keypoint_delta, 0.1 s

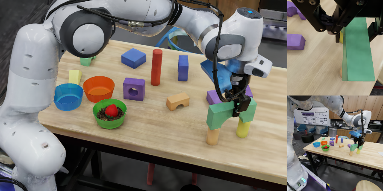R 286 851 963, 0 100 -1, 29 -1 -96, 52. Camera 983, 0 64 77, 100 0 0

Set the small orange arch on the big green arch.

R500488499491500524507499475
